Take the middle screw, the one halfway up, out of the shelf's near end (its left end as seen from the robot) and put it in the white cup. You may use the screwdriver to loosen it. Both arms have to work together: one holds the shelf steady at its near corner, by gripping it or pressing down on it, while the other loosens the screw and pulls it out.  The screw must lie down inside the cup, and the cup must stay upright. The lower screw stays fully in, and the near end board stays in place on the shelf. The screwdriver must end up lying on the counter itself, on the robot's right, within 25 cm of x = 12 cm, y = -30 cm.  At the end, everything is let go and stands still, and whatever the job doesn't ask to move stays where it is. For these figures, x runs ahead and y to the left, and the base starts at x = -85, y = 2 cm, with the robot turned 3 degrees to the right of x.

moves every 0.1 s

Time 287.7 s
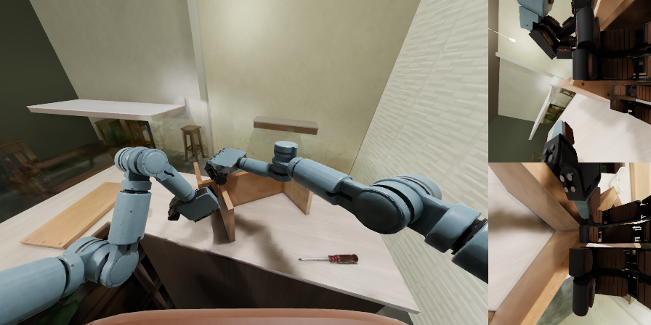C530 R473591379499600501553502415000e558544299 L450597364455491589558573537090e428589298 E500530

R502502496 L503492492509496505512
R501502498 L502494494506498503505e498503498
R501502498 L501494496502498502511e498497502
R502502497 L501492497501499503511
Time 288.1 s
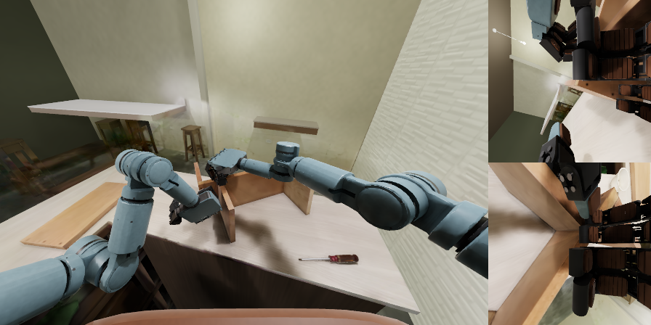C530 R474591378499600501553502415000e559542299 L451594361452482586553573544104e428590297 E500530

R501502497 L502492497502499503505
R501502497 L501493498501499502512
R501502498 L501493498500499502512
R501502498 L500494498501499502505
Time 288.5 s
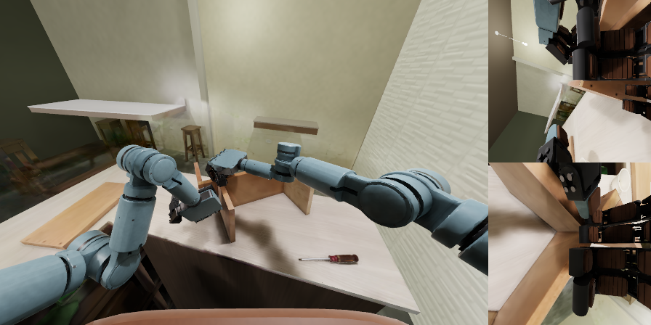C530 R474591377499600501553501415000e559540299 L451592360451480585549574546116e430587298 E500530

R501502498 L501494499
R501502499 L500497500
R501502499 L500497499500499501512
R501502499 L500496499500499501512
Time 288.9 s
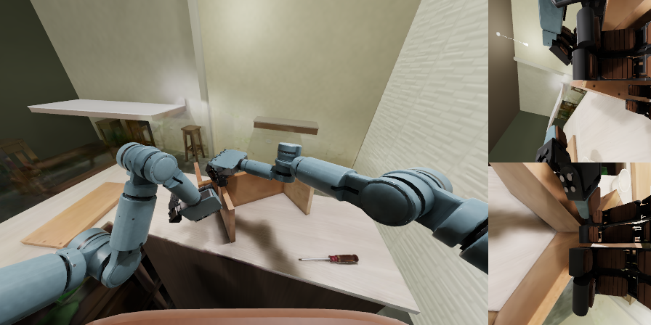C530 R474591377499600501553501415000e560540299 L451590360451479585548574547124e430586298 E500530

R500502499 L501496499501500501505
R500502498 L500496499
R501502498 L500496499
R501502499 L500497500500499501500
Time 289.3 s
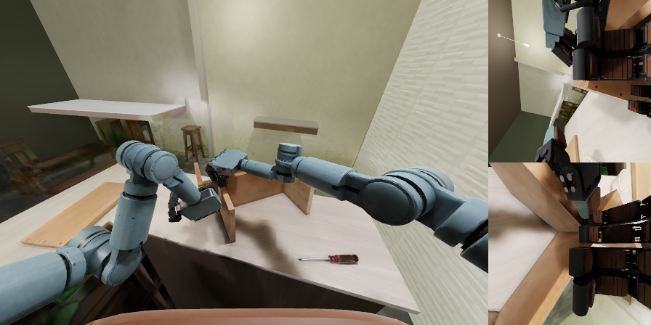C530 R474591376499600501553501415000e560539299 L451588359451478584547575547126e431585298 E500530

R501502499 L501497500
R501502499 L501497499
L500500500500500500496
R500502499 L500502501
